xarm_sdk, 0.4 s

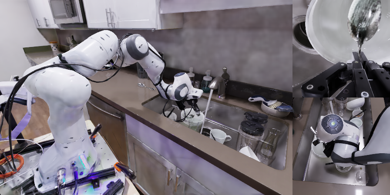R 781 -38 -113, 39 -26 -88, 54 84 -1, 6. Camera -17 -500 467, 52 72 -46, 80 -60 -2
arm.set_servo_cartesian([781.4, -38.3, -113.4, -179.2, 27.8, 147.5])
arm.set_gripper_position(59)

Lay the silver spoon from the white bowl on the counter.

arm.set_servo_cartesian([685.1, 26.7, -27.4, -177.7, 26.8, 143.1])
arm.set_gripper_position(0)
